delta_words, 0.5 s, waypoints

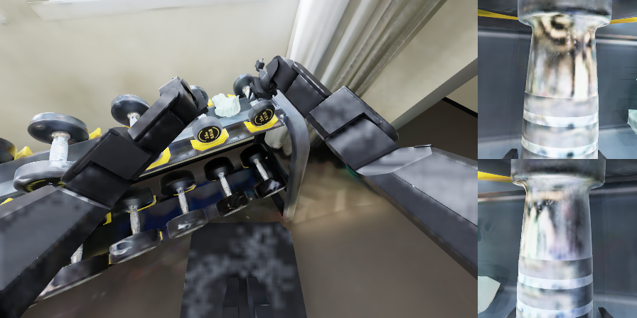R 64 367 518, -45 86 25, 86 34 38, 37. L -148 369 426, 13 86 49, 86 -34 38, 36. Base. Camera 422, 1 86 51, 100 -1 0

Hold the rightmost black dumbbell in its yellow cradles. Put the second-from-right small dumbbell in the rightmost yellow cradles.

R up 8 away 4 tipaway 0 close 37 L right 1 up 9 away 3 tipaway 1 close 36 B500500500
